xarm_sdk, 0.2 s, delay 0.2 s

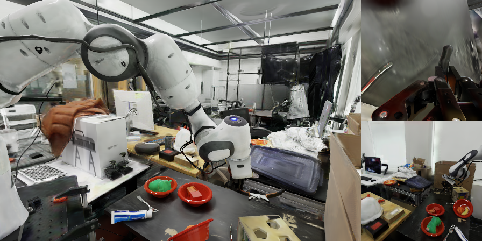R 741 -166 157, 37 18 -91, 93 0 37, 13. Camera 168 -564 577, 56 80 -20, 82 -57 0
arm.set_servo_cartesian([741.0, -165.6, 157.3, 157.8, -9.9, 93.8])
arm.set_gripper_position(129)

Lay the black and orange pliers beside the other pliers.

arm.set_servo_cartesian([782.0, -178.8, 49.5, 155.3, -16.6, 77.1])
arm.set_gripper_position(0)
